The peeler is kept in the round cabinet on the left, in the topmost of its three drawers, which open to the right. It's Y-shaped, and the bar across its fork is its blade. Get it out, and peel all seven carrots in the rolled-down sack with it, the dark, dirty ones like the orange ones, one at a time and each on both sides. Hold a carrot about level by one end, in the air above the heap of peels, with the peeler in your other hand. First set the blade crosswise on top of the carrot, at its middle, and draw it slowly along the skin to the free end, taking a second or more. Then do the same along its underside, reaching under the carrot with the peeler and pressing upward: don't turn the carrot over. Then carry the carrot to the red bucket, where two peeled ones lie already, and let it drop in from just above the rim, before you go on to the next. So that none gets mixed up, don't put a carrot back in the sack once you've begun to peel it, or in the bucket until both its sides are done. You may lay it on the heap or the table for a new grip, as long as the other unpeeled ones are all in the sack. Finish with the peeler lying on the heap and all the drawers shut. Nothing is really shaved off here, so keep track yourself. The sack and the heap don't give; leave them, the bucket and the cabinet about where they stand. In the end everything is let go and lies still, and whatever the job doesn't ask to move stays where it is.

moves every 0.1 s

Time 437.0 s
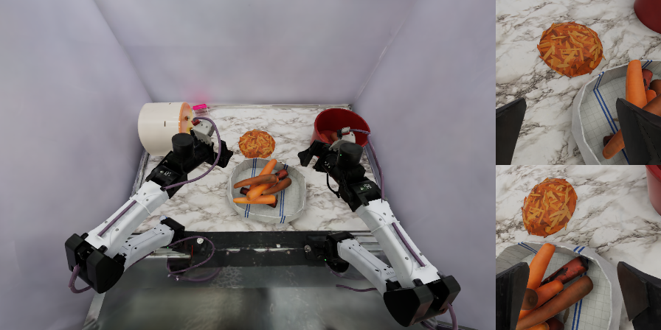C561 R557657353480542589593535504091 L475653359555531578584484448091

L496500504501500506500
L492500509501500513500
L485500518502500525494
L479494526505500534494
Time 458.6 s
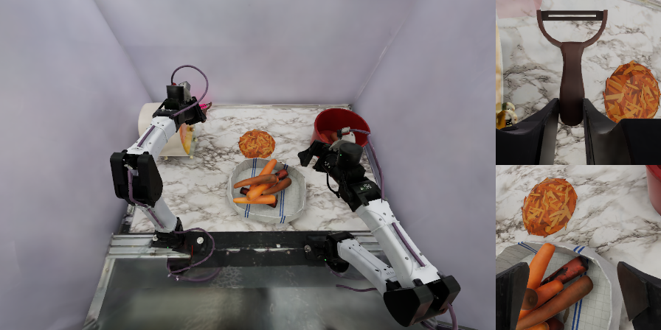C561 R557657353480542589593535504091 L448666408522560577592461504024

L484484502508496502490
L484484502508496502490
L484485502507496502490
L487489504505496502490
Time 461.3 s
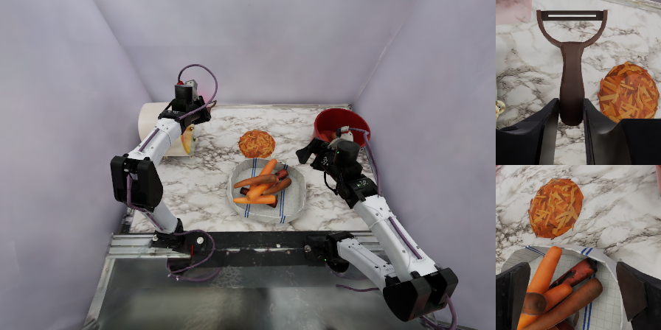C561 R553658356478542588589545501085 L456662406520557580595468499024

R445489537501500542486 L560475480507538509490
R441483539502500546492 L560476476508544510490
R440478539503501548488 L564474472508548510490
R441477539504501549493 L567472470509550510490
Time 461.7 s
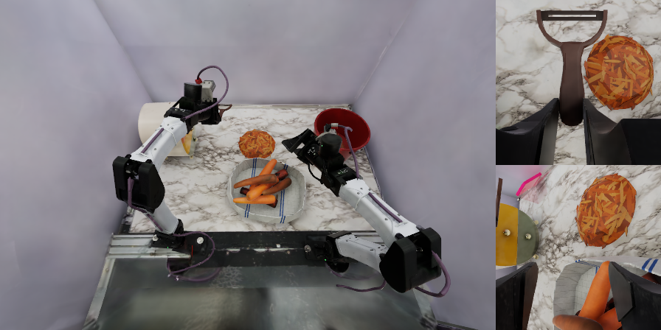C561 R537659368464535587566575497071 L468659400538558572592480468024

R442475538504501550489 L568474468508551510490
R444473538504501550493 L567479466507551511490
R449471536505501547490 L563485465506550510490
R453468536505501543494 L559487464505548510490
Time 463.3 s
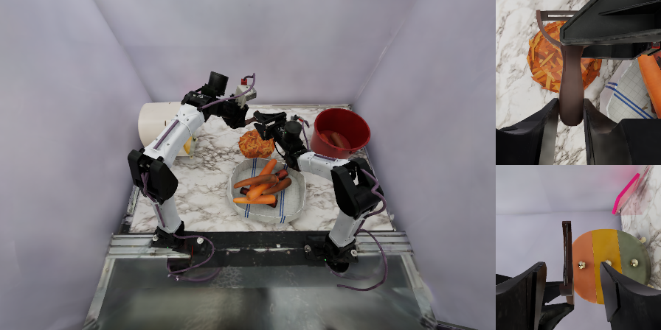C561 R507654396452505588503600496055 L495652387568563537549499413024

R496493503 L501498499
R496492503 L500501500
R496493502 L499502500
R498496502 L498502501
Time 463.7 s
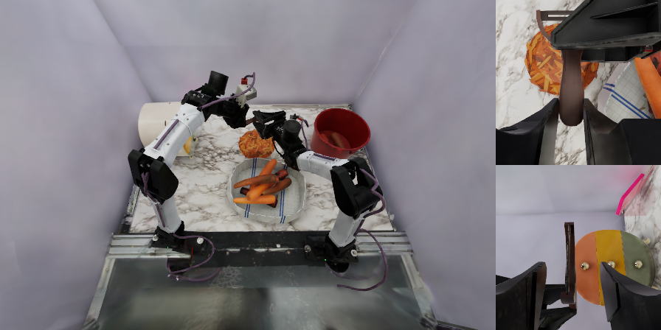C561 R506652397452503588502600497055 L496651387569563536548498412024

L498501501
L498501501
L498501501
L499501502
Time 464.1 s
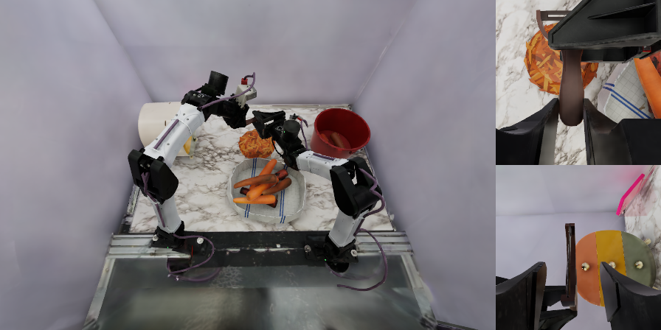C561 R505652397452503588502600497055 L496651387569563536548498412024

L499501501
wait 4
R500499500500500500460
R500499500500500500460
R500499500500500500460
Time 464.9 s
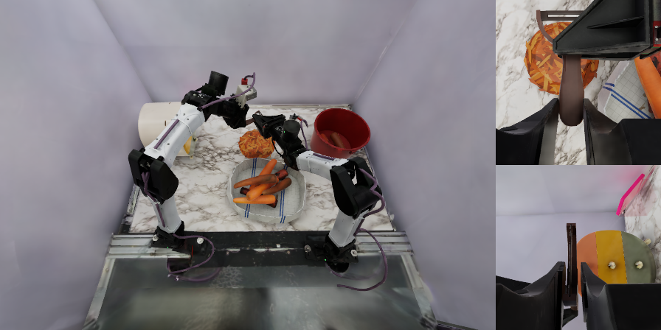C561 R506653397452503588502600497014 L496651387569563536548498412024

R500499500500500500483
R500499500501500500490
R500498500501500500491
R500498500501500500491
R500498500501500500491
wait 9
L499500500500500500514
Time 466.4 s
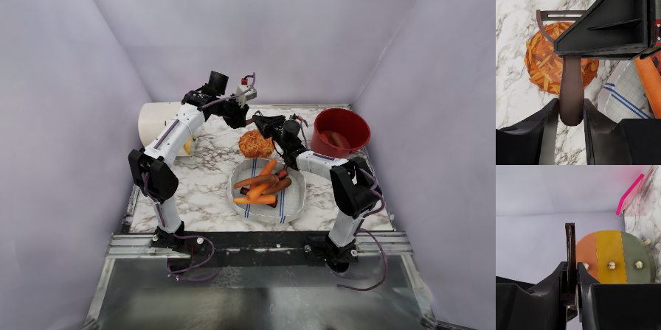C561 R506653397453503588502600497010 L496651387569563536548498412024

L500500500501500500506
L500500500500500500505
hold
R500503500
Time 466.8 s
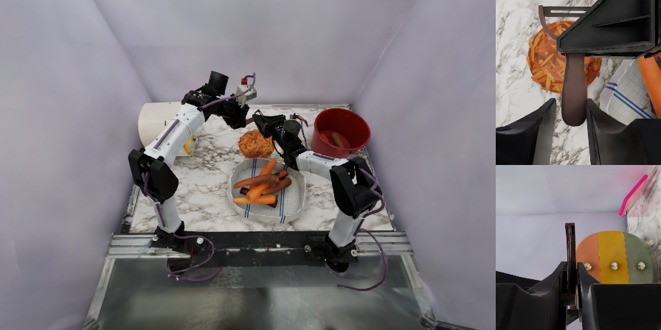C561 R506652397453502588501600498010 L495652387568563537549499413030

R500503499
R500503500 L501499499
R500503499 L498499497503502500517
R500503500 L495499495507503500517
R500503500 L488499492514505501512
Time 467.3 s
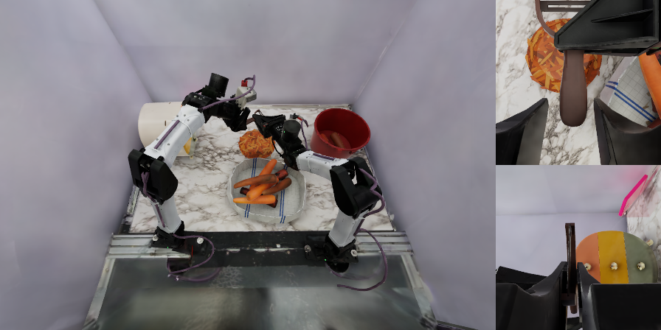C561 R506652397453502588501600499010 L495654386568564536548499412046

R500503500 L482492489521507502500
R500503500 L479483490528509502500
R500503499 L477478494533510502500
R500503500 L480481500536510502500
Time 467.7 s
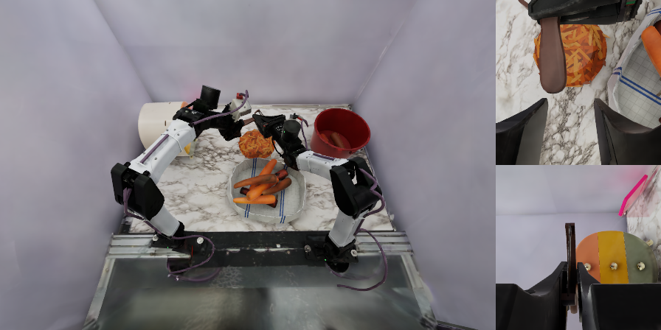C561 R506652397453502588501600499010 L489654379570558542540518410047

R500503500 L482487504537510503500
R500502500 L491491508540512504500
R500502500 L498491511544513505500
R500502500 L503489513547513505500
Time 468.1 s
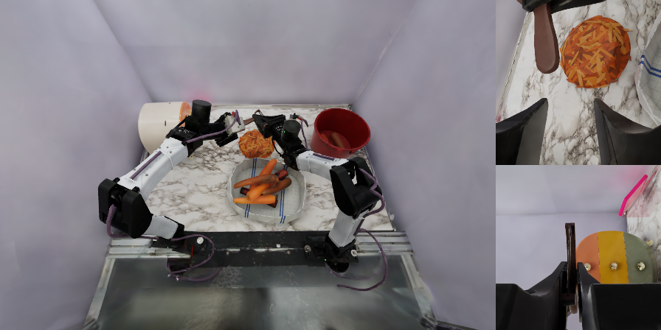C561 R506652397453502588501600499010 L486656378572547550528547416047

R500502500 L505486512549514505500
L507482512550514505500
L507479511551514504500
L509477508551515504500
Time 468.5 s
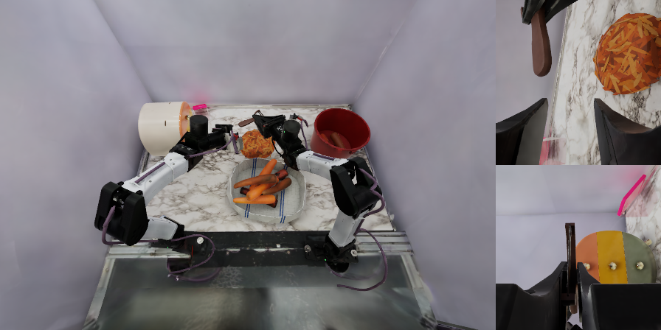C561 R506652397453503588501600498010 L486659380576531556514578438047

L509477505551516504500
L511477504550516503500
L512480505548516504500
L515486508539512503500
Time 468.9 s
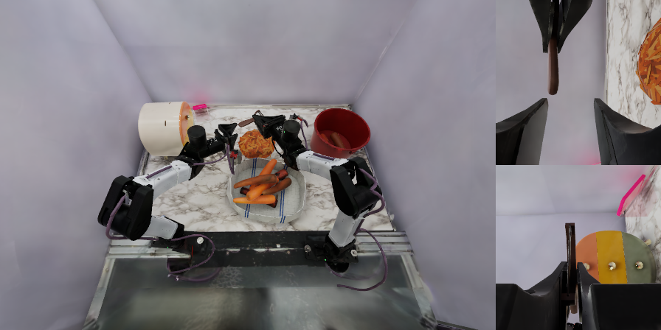C561 R506652397453503588502600498010 L489657381584513553502596474047

L518488509532510503500
L523487510523507501494
L527489512516504500494
L525488512511502500495
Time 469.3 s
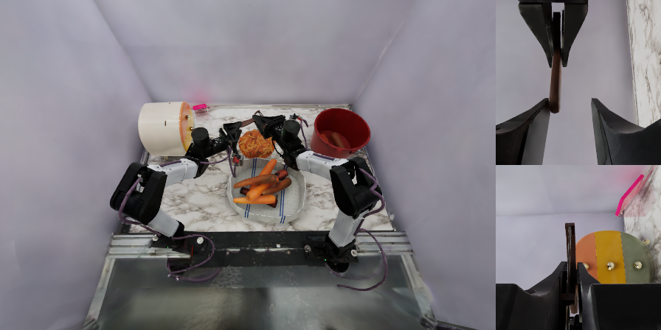C561 R506653397453503588502600497010 L494657384587505549498600492041

R500498499 L522487511507501499500
R500498499 L512488509505500499500
R500498500 L505489509504498499500
R500498499 L503492508503498499500
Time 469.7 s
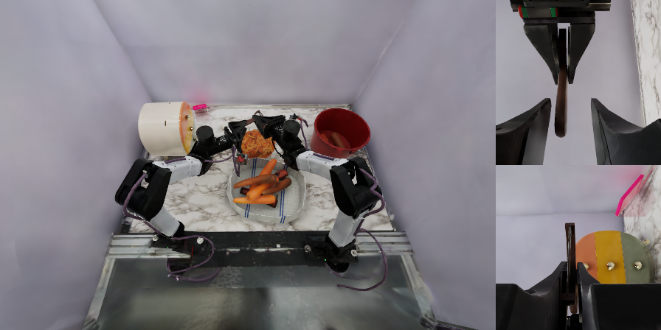C561 R506653397453503588502600497010 L498656385588504547499600495041

R500498499 L502494507503498500500
R500498500 L503494507503498500500
R500498500 L503494507
R500498500 L503495506
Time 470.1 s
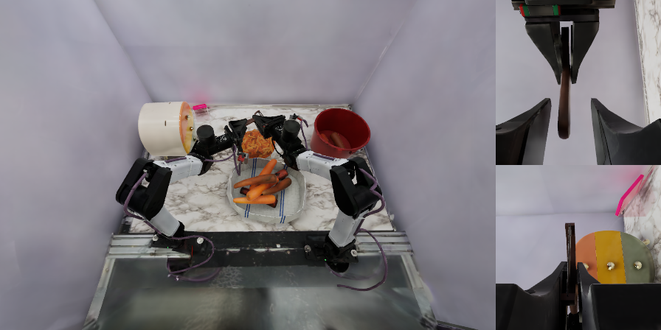C561 R506653397453503588502600497010 L499655386588503548498600497041

L502497503
hold
hold
hold
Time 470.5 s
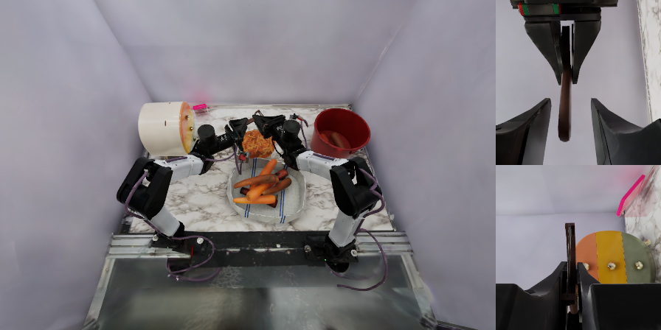C561 R506652397453503588502600498010 L499654387587503549498600498041

hold
hold
hold
L500500500500501499460
L500500500500501499460
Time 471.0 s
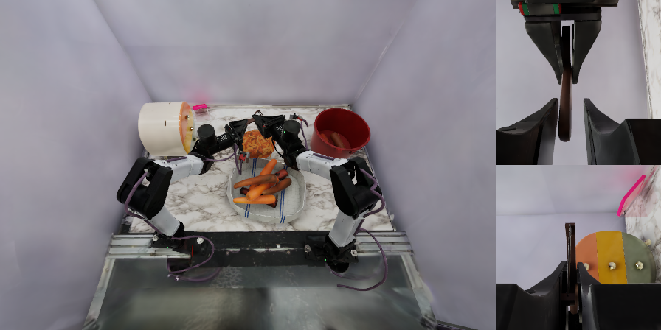C561 R506652397453503588502600498010 L499653387587502549499600499018

L500500500500501500474
L500504500498501501491
L499504500498500501491
L499504500498500501491
L499504500
L499504500
L500504500
L500504499
L500504499
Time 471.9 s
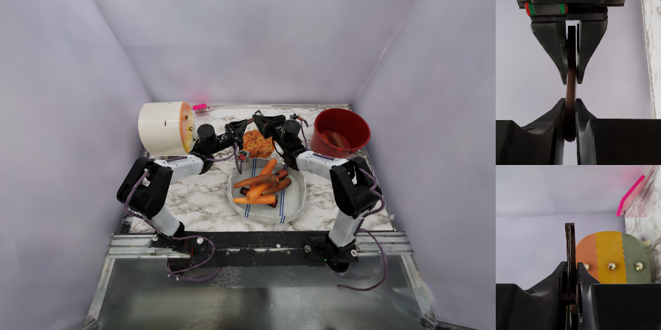C561 R506652397453503588502600498010 L499653387587501549499600499010

L500504499
L500504499
L500504499
L500504499
L500504499
L500504499
L499504500
L499504499
L500503499
L500503499
L500503499
L499503500
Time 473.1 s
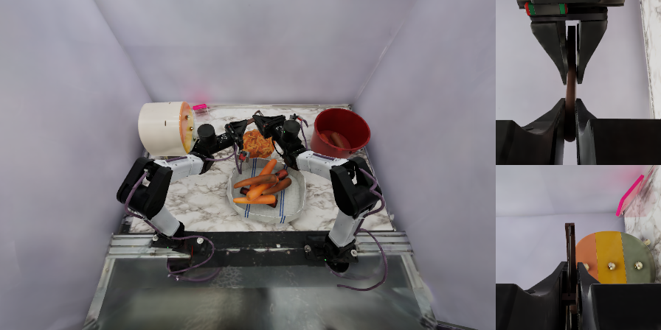C561 R506653397453503588502600497010 L499653387587502549499600499010

L500503499
L500503499
L500503499
L500503500
L499502500
L500502499
L500502499
L500502499
L500502500
L500502500
L500503499
L500502500
R500499499500500501514 L500502500
R500499499500500501511 L500502500
R500499500500500500510 L500502499
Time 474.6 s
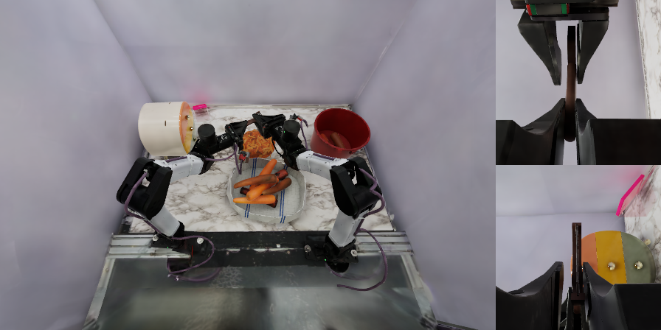C561 R506653397453503588502600497021 L499654387587503549498600497010

hold
L500498500
L500498500
R500499499500500501518 L500498500
R500499499500500501518 L500498499
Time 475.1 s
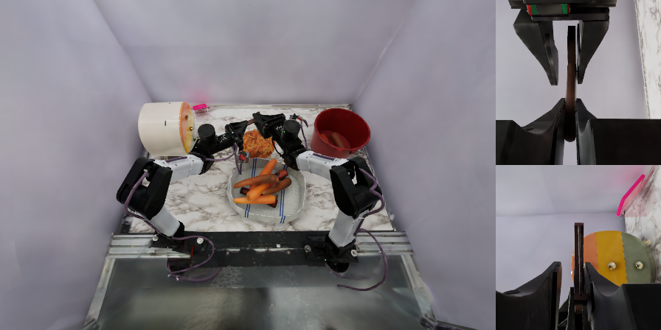C561 R506652397453502588501600498031 L499655387587504549497600496010

R500500500500500500513 L500497500
R500503500 L500494500503500498491
R500503500 L501493500503500498491
R500502500 L501494500503500498491
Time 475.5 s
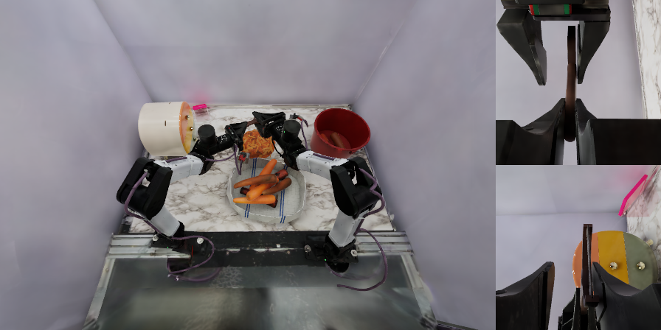C561 R506652397452502588501600498039 L499655387587504549497600496010

R506503488 L500494501
R512503477 L500494502
R517504466499499499500 L500494502
R520499461500498498500 L500492501
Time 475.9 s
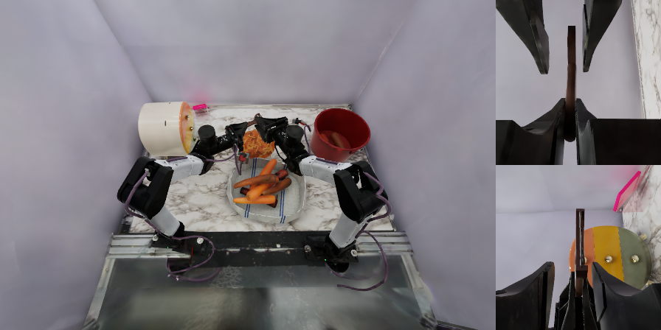C561 R509653391452503588501600497039 L499656387587504549498600496010

R517500464503492493507 L492487499497499497491
R514507467504487487507 L485485497491499495491
R509519472506480479511 L471479492480498492491
R506529473506475472507 L457472489472496490491
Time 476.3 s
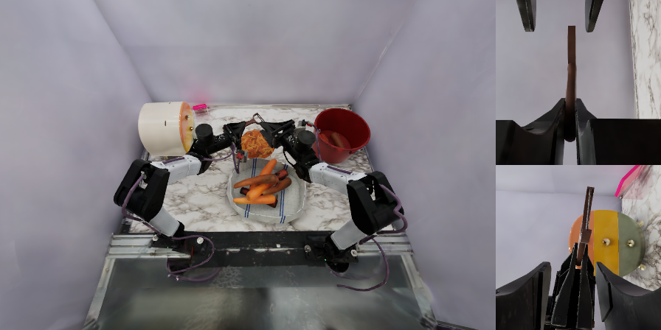C561 R513651382443501582509599506048 L495653386587504549503599487010

R502534472506470468510 L449469486466495489491
R499538468506468466506 L449474483461496488491
R499533466506466465507 L452482483457498488491
R499526466507466466500 L454483484455498487491
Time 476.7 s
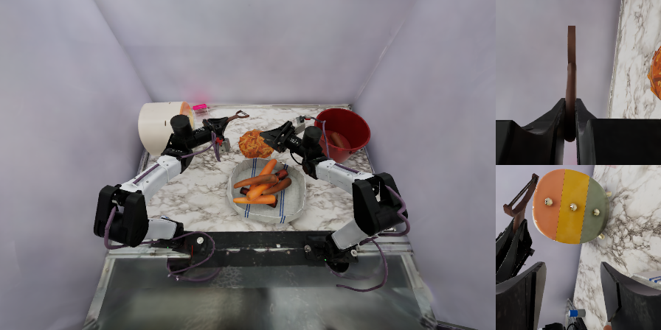C561 R513659376425514565534592520057 L479643383584508553517589459010

R501519466508465466500 L454481482455499487491
R504518464508465466500 L455480479455499487491
R506521462506466466500 L456479475455500486491
R508523459504466465500 L457479472455500486491
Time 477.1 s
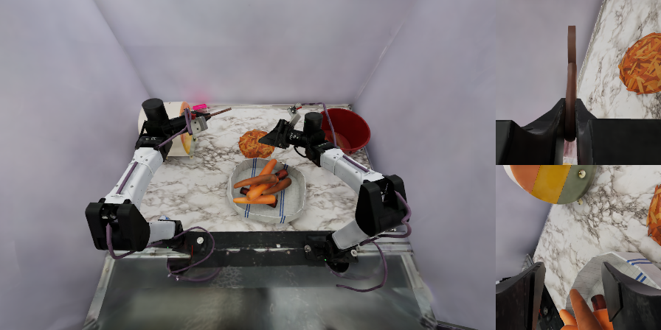C561 R513658370416529545550574545058 L462635381583516553532566432010

R510526457503466465500 L458481470454500485491
R511529456501466465500 L460483469453501485491
R511536454499466464500 L463490470453501484491
R510541450497466463500 L466493468454502484491
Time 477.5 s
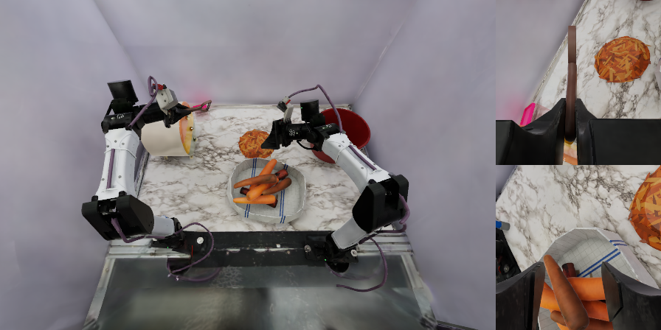C561 R514658365418549528553549569058 L446627379583523551542534416010

R513540449497467462500 L478497466462503486491
R516535451498468462500 L488496466470504488491
R519530453499468462500 L498496468480504490491
R521528455499468461500 L505496471487504492491
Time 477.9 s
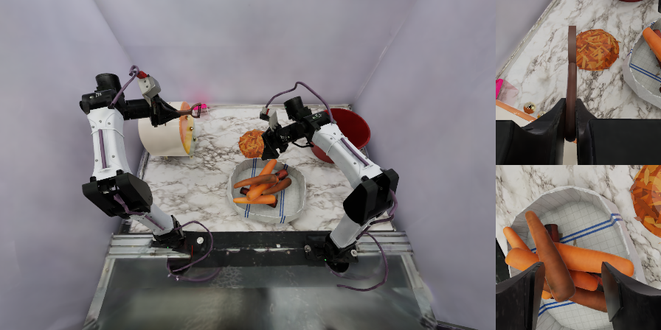C561 R514662356431571512542527587058 L440628375584530545545507411010

R523528456499469461500 L508493476493503494491
R525526458500469460500 L507490483497503495491
R526525460500469460500 L506488487500502496491
R527522463501470460500 L505487489501502496491
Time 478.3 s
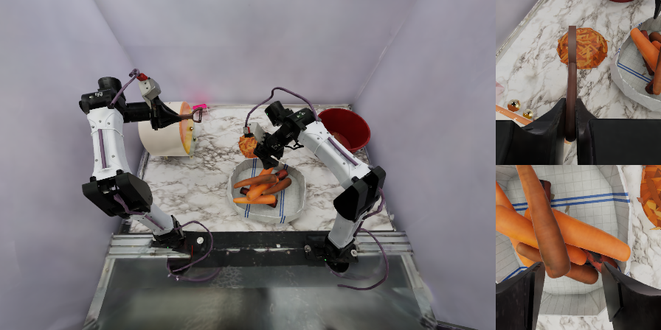C561 R515665349451587504524509597058 L441628373585530542544502410010

R527520467500471461500 L504488490501502496491
R528518470500473462500 L503490491500501497491
R528515475499479468500 L502494493
R527512479498484474500 L502498496
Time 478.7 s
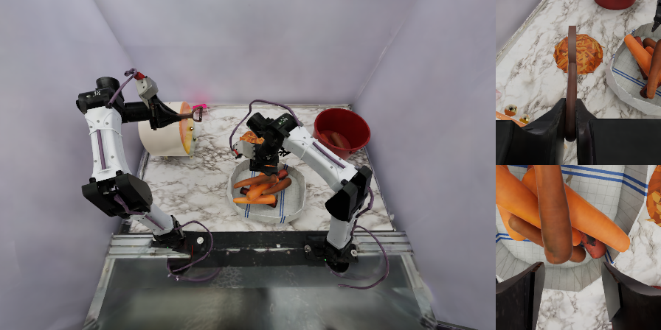C561 R516669344476597504498496600058 L441626371587527541542501409010

R526509483495490480500 L501499498
R523508485494495485500
R521508485492497487500
R518508485491498489500
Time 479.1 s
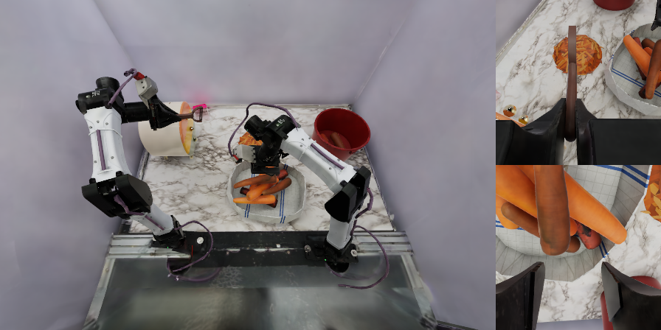C561 R518669343484598506492492599058 L442625370587527541542501409010

R517508484491498490500
R516508484491498490500
R514507485492498491500 L499502501
R512505486493499493500 L499502501
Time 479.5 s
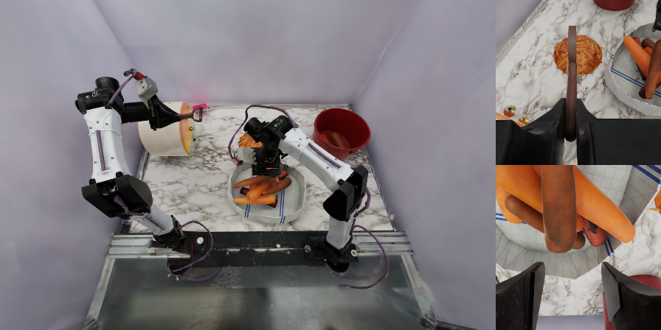C561 R520671342488599503490496599058 L442625370587526541542502409010

R509502489495499495500 L500502501
R507499491496500497500 L500502501
R504499494 L499502501
R502499497 L499502501
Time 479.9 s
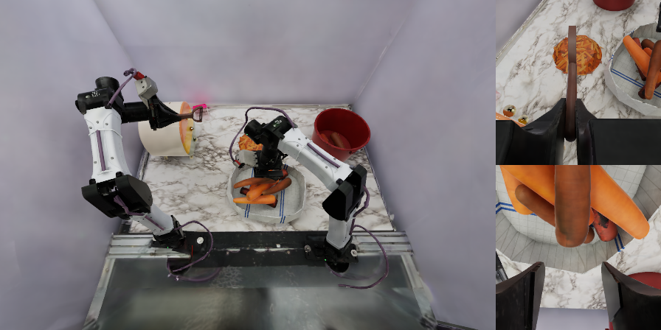C561 R522671339493600498490501599058 L442625370587526541542501409010

L499502501
R498499501 L499502501
R498499502 L500502501
R498500502 L500502501
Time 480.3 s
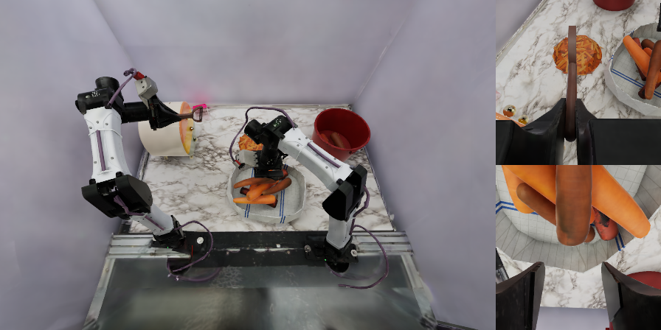C561 R523671339493600498490501599058 L442625370587526541542501409010

L499502501
L500502500
hold
L500502500
L500502500
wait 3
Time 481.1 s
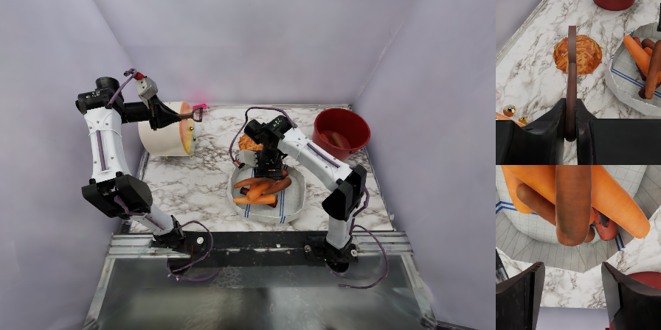C561 R522671339493600498490501599058 L442625370587526541542501409010

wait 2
R495512499
R490524498501500501500
R490536497
R493541497
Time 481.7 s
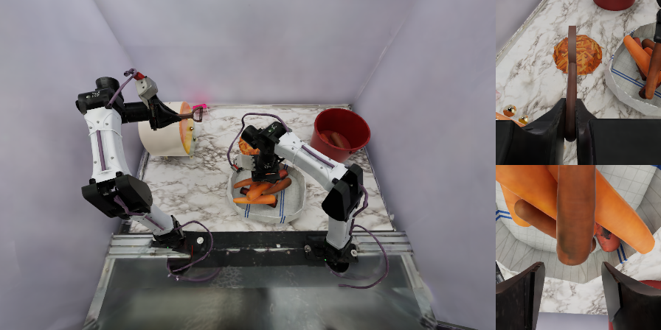C561 R520678338494600497488502599058 L442625370587526541543501409010

R495535501
R496529503502502503500
R496517503502502503500
R498508502502502502500
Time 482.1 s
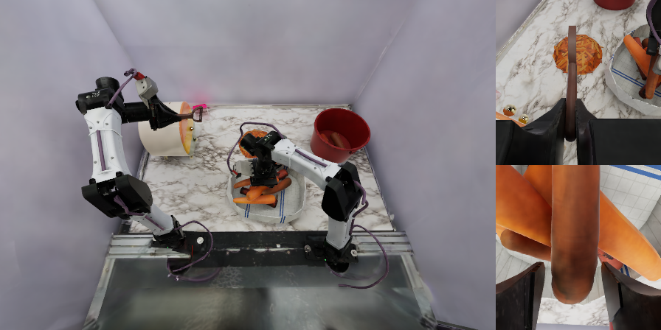C561 R519687339493600498488502599058 L442625370587527541543501410010

hold
R501501499
R503501497
R503501496
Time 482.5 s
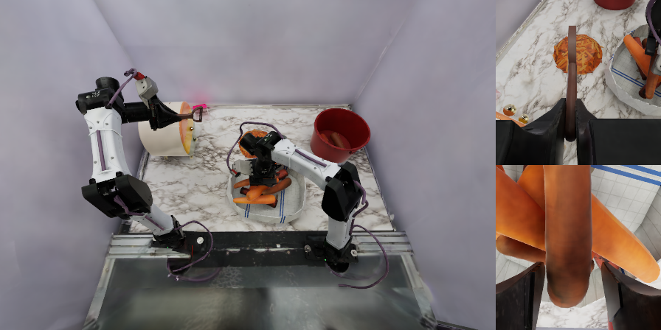C561 R519687339492600499489500599058 L442625370587527541543501410010

R503500496
R503499497
R501497499
R501497499
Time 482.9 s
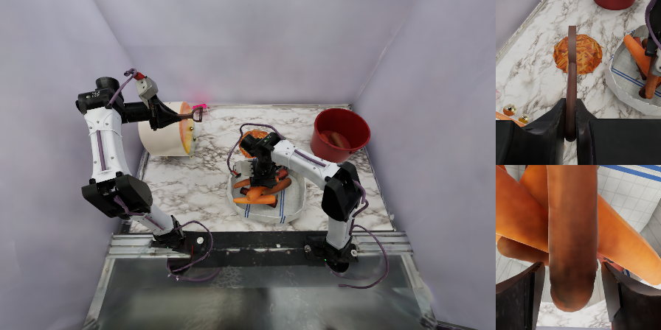C561 R519689339493600498490502599058 L442625370587527541543501410010

R500495500
R500495500
R500496500
R500496500
R500498500
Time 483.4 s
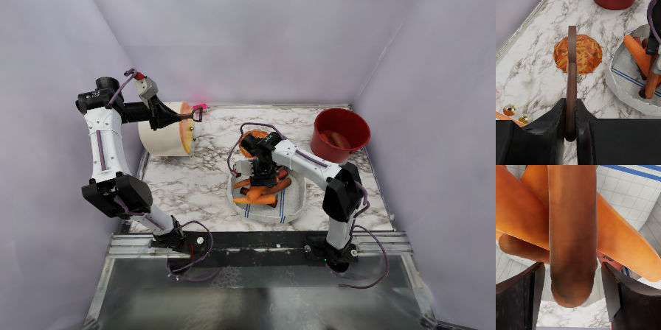C561 R519687339492600499490501599058 L442625370587527541543501410010

hold
hold
hold
R500500500500500500460
R500500500500500500460
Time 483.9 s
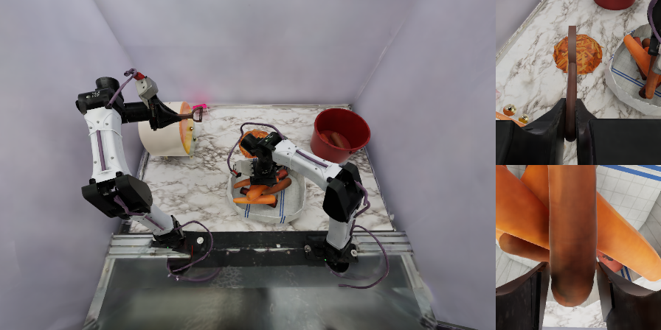C561 R519687339492600499490500599043 L442625370587527541543501410010

R500500500500500500460
R500501499499500500463
R500501499499500500463
R500501499499500500463
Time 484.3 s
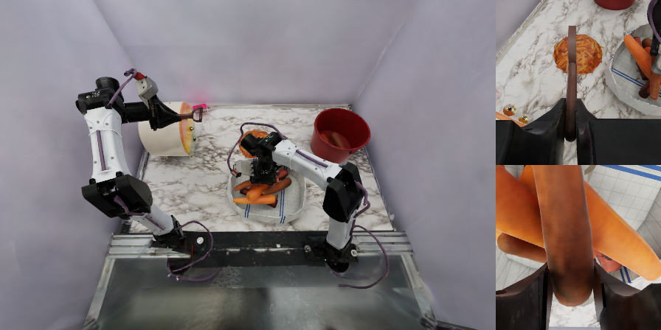C561 R519687339492600499490500599038 L442625370587527541543501410010

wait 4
R504492498499500503490
R508484497499500507490
R512470503502498512490
R516457508505496517490
R514453527515491519490
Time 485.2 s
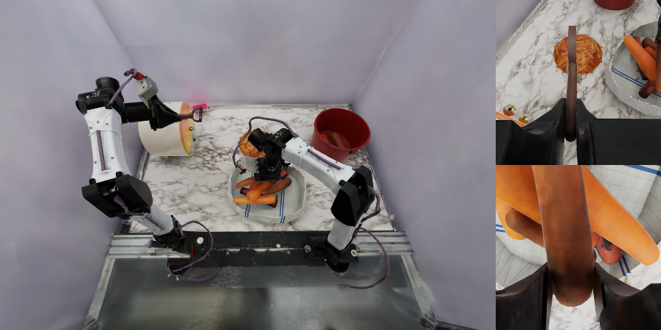C561 R523680340482598501490497599038 L442625370587527541543501410010

R510457539523487519490
R502465552530482517490 L507501503506502504491
R495470564536480517490 L514501505511503507491
R491469575540479518490 L528502509520505514491
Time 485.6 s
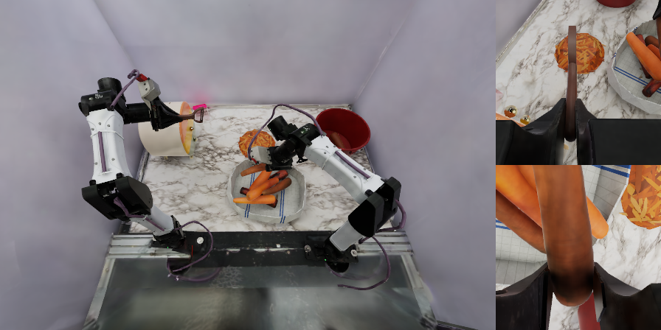C561 R527671350467592519480474594038 L444627371587528541541506409010

R490465581543479519490 L539500514529506520491
R488460586546480521490 L543498520536507524491
R486455588548480522490 L540497526539505525491
R485452591549480524490 L537497533540504525491
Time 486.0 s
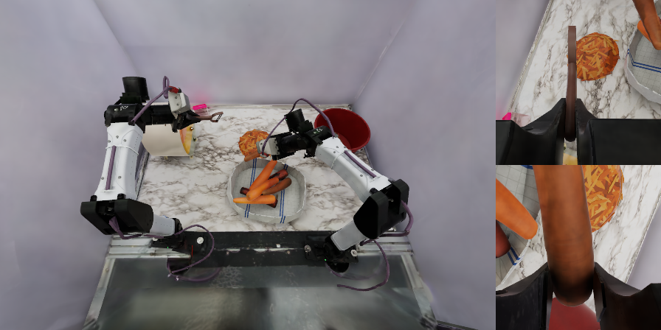C561 R528668370449576539474443578038 L460628371585535539525538411010

R485448593550480525490 L536500535541503526491
R484448595550480527490 L536499536543503526491
R485454595549480526490 L536498534544503526491
R486459587546481525490 L536494534545503526491
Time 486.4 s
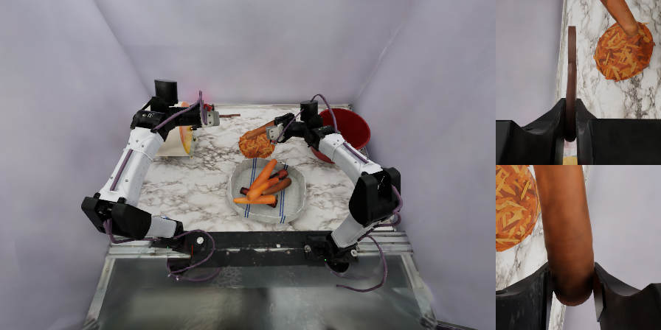C561 R526662396428546552483415550038 L474632377580541543504568427010

R488456580545482524490 L536491534546504526491
R489448561541485520490 L535489534545504525491
R491439547538488517490 L533493534543503524491
R493439525530491512490 L525497532534501520491
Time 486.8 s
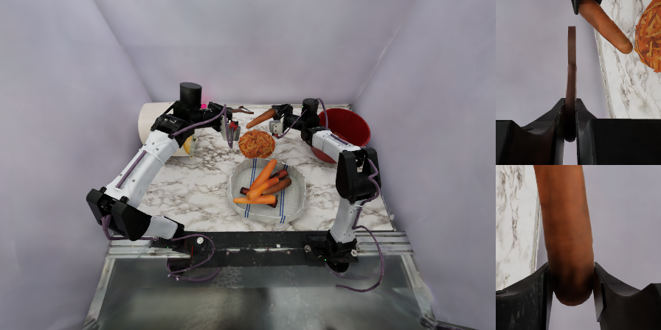C561 R524662414417520552494404528038 L487631381575542551481588456010

R495446514523494508490 L517499528527499515491
R499460508517496505490 L507495523519498509491
R502471508512498504490 L502493519514498505491
R503476508510500503490 L502493515510498503491
